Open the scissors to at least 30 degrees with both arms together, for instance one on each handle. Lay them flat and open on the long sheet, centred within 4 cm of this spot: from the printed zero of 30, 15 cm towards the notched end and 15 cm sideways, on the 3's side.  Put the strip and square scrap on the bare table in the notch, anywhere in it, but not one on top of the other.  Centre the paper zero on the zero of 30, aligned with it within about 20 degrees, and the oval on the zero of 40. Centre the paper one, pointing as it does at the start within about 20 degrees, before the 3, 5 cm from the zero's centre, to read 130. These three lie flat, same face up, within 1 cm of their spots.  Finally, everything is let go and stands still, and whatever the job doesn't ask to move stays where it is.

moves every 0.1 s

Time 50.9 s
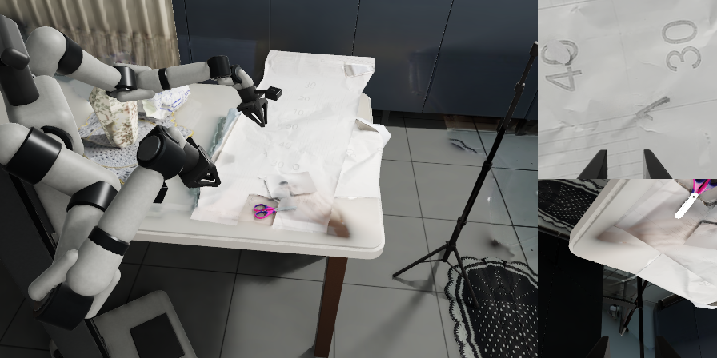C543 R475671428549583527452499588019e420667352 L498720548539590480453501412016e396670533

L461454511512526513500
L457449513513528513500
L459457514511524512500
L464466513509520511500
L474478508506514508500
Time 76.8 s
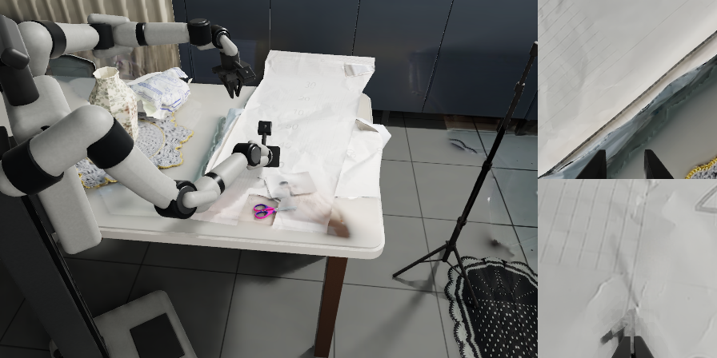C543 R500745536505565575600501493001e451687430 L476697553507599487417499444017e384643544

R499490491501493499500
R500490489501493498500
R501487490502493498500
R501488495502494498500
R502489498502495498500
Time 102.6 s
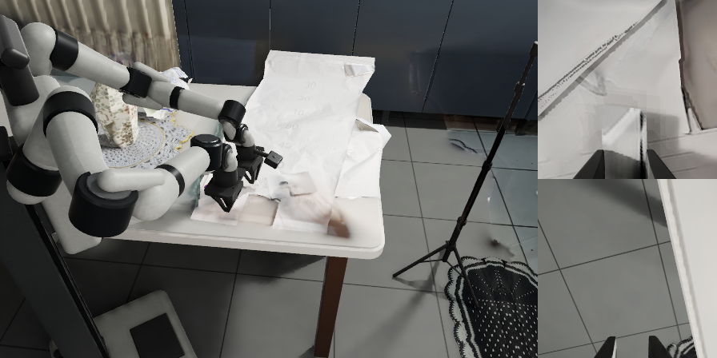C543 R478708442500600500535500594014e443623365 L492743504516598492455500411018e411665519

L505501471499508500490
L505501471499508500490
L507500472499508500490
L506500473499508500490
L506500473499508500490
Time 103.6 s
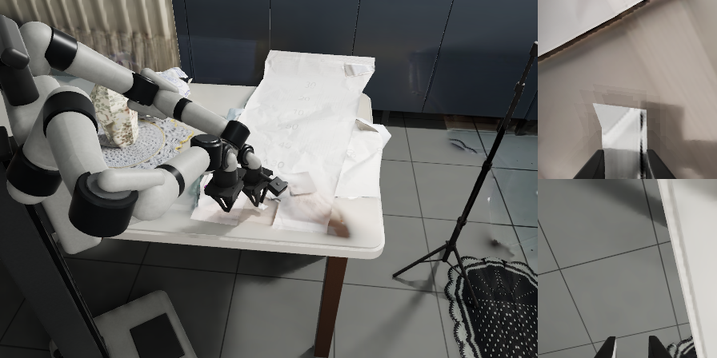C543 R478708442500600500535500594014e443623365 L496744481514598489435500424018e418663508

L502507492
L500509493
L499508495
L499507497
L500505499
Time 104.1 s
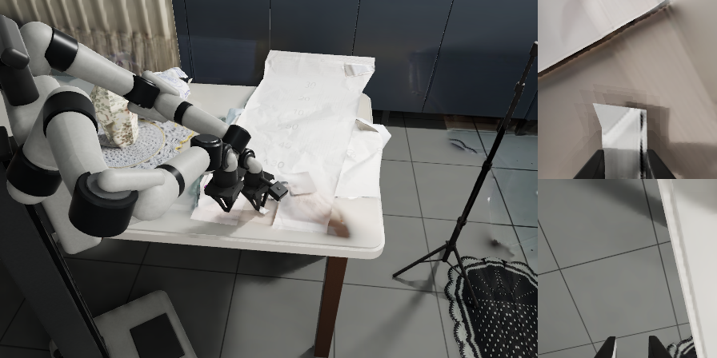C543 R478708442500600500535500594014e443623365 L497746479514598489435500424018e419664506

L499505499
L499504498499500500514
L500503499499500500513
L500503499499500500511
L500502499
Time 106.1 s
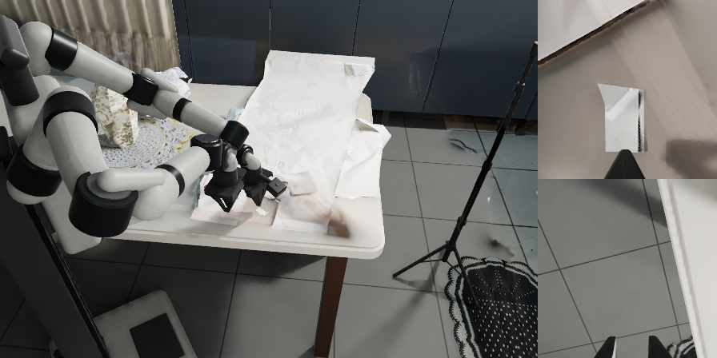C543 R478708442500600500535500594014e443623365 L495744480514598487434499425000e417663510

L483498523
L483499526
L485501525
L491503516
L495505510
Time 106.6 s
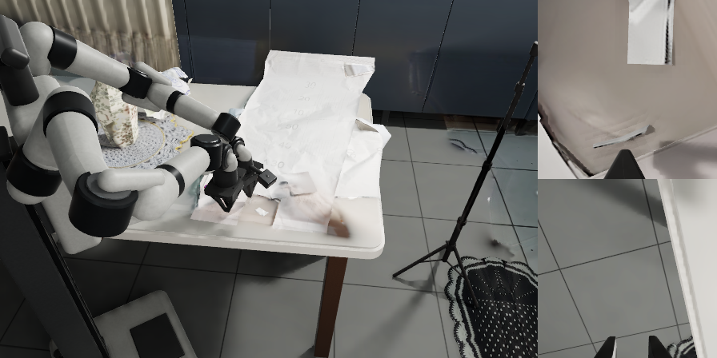C543 R478708442500600500535500594014e443623365 L489745490512598487435498424000e412664518

L498503503
hold
hold
hold
L503501499
L506502497
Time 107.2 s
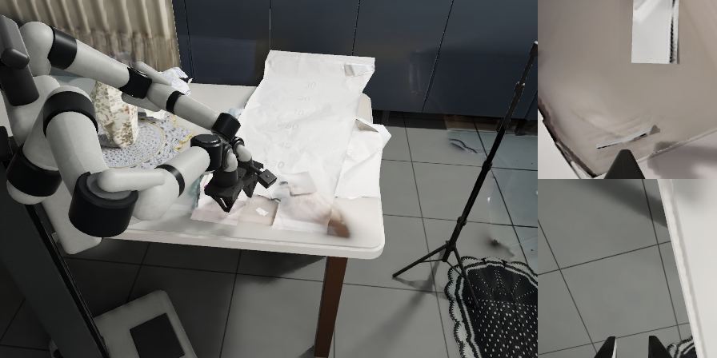C543 R478708442500600500535500594014e443623365 L489745490513598488435499424000e412664518

L507503496
L507503495
L503504497
L499504499
L497503500
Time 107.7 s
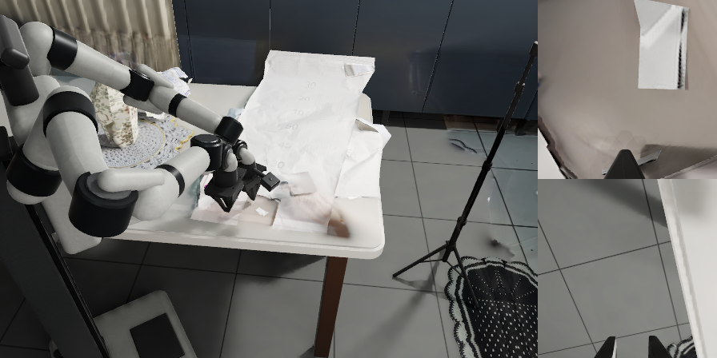C543 R478708442500600500535500594014e443623365 L491747489513598488435499424000e413664516

L497503501
L496503501
L496503501
L496502501
L495503501
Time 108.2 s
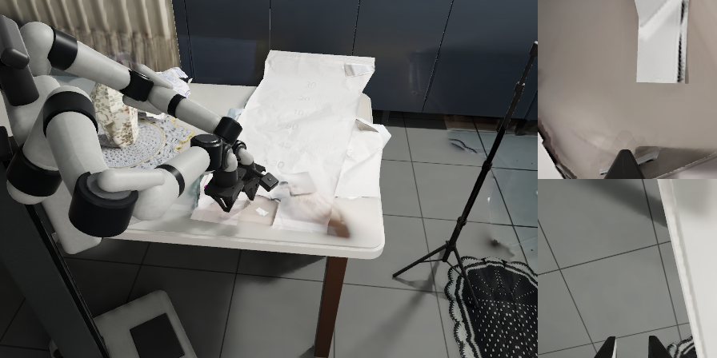C543 R478708442500600500535500594014e443623365 L490748489514598488435500424000e413665516

L495503501
L496502501
L497502500
L497502500
L497502500
L497502500
L497502500
L497502500
L498502500
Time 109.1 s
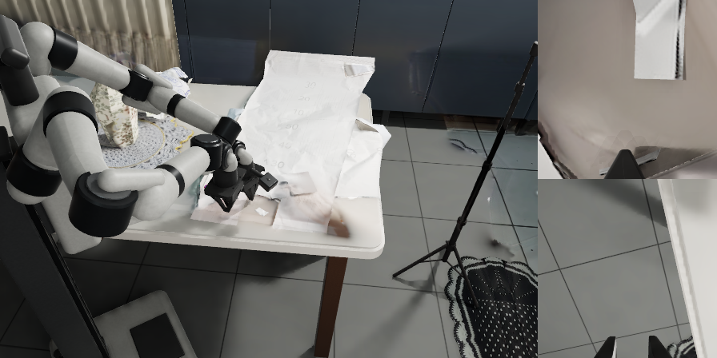C543 R478708442500600500535500594014e443623365 L490748489514598488435500424000e412665517

L498502500
L498502500
L500502499
L502502498
L504501497
L504500498
L504499498
L505499497
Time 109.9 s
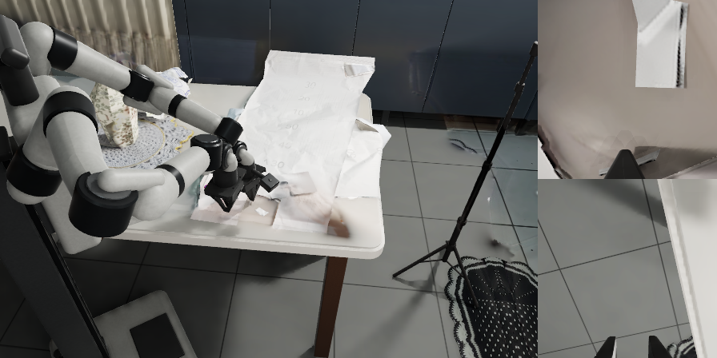C543 R478708442500600500535500594014e443623365 L491748489513598488435499424000e413664515

L505498497
L506498497
L507497497
L508497497
L507497497
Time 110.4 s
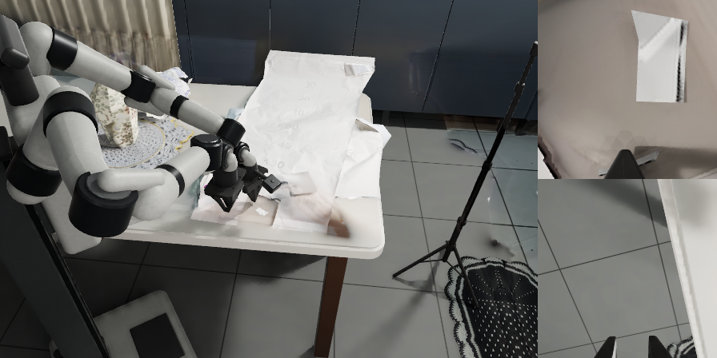C543 R478708442500600500535500594014e443623365 L492748488512599488435499424000e415664514

L505496498
L504496499
L504497500
L500500500500500500500
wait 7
L500497501
L500494500
L500489500
L501485502
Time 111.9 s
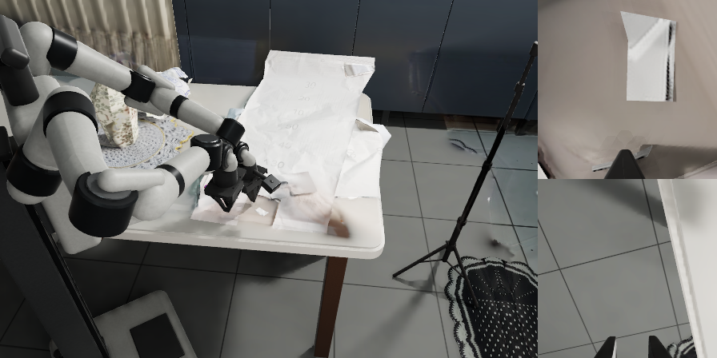C543 R478708442500600500535500594014e442623365 L491747487511599487435498424000e414664514

L501483503
L501484505
R500500500500500500532 L497477507501500499540
R500500500500500500532e498494504 L493470510501499499540
R500500500500500500520e498493504 L491464513501499499536
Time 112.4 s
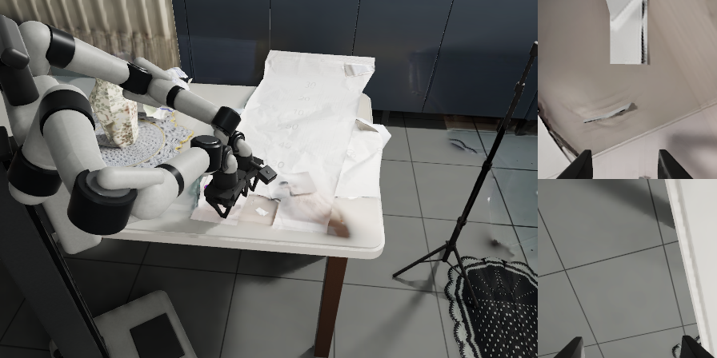C543 R478709441499600499536502593043e442622366 L488737488510598486434496425035e412660519

R502497503 L489464516502499499516
R501497504 L491472515502500499505
R497502500 L495479512
R498502499 L499488508
R498501500 L502492504
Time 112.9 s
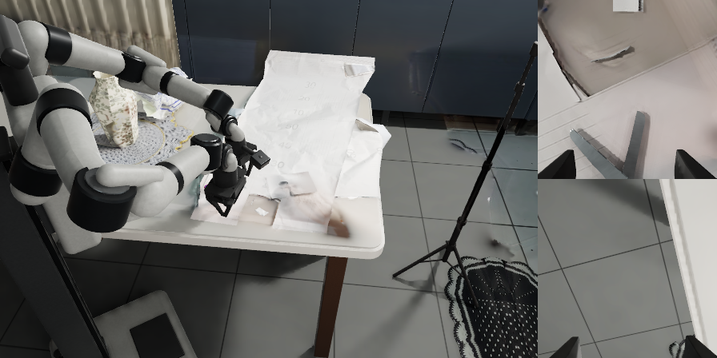C543 R478708442500600500536500593044e442622366 L484729492510599487434497425044e408656525

R500500500 L503494502
R500501499 L503495502
L503494502
L503495502
L502496502
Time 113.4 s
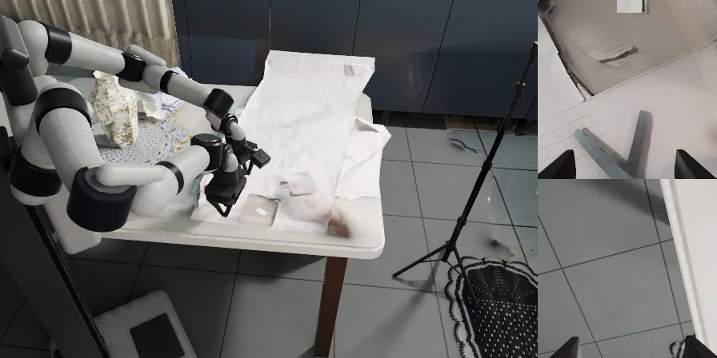C543 R478708442500600500536500593044e442621366 L484728492511599488435498424044e408655525

L501498501
hold
hold
hold
hold
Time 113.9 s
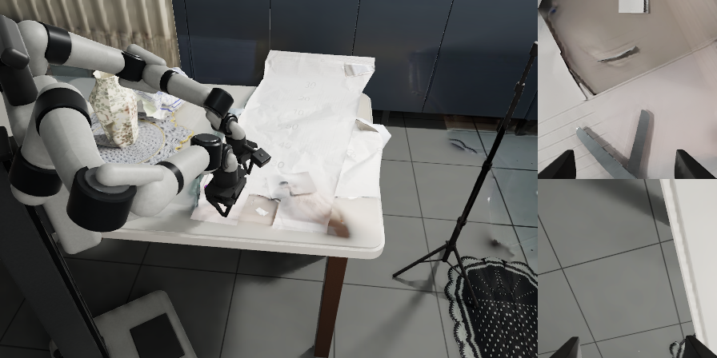C543 R478708442500600500536500593044e442621366 L484728492511599488435498424044e408655525

hold
hold
hold
hold
hold
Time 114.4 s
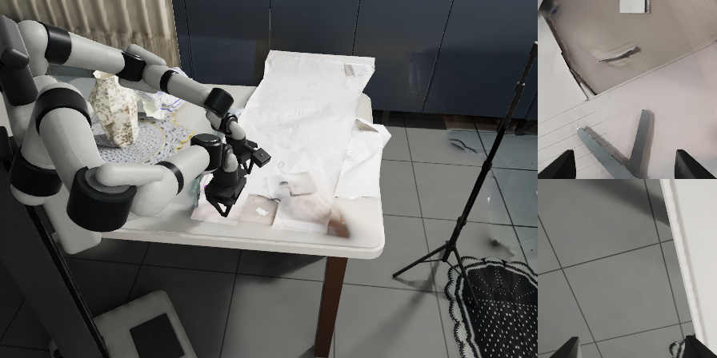C543 R478708442500600500536500593044e442621366 L484728492511599488435498424044e408655525

hold
hold
hold
hold
hold
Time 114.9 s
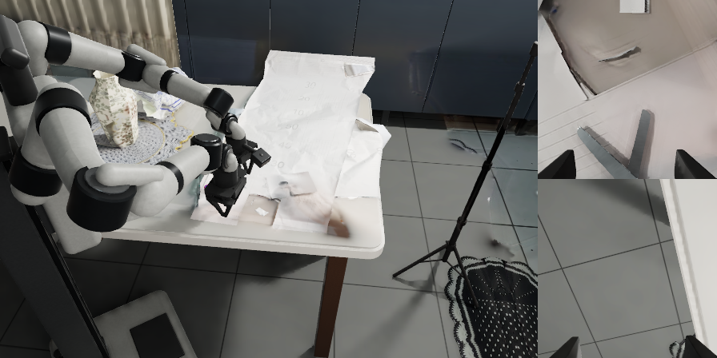C543 R478708442500600500536500593044e442621366 L484728492511599488435498424044e408655525

done
